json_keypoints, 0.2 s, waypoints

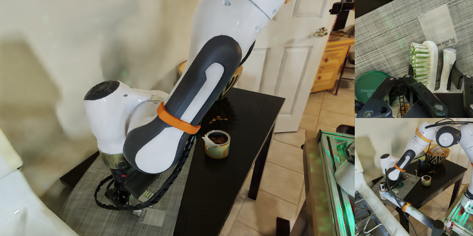R 565 286 22, -2 -7 -100, 20 98 -7, 62. Camera 281 588 537, 37 -75 -54, -91 -41 -4
{"arm": {"points": [567.0, 293.8, 141.3, 556.5, 245.8, 24.4, 573.1, 325.8, 18.8]}}

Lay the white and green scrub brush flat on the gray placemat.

{"arm": {"points": [574.7, 298.9, 131.9, 566.4, 261.5, 14.3, 578.7, 320.2, 10.1]}}
